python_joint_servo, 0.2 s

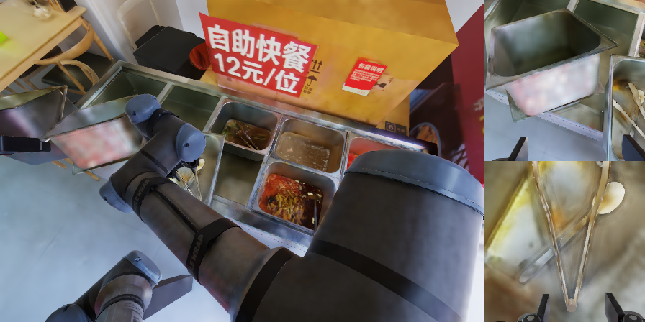R joints -35 -111 -91 -75 94 28, 425 109 150, -13 -7 -99, 45 -89 0, 55. L joints -43 -54 -111 -85 70 41, 377 374 426, 47 0 -88, 3 -100 2, 88. Camera 164 -104 788, 45 2 -90, 1 -100 -1
right.servo_j([-0.602, -1.938, -1.596, -1.304, 1.642, 0.493])
right.gripper.move(0.055)
left.servo_j([-0.758, -0.943, -1.931, -1.492, 1.222, 0.712])
left.gripper.move(0.088)

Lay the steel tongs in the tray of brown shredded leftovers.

right.servo_j([-0.588, -2.015, -1.742, -1.081, 1.644, 0.508])
right.gripper.move(0.056)
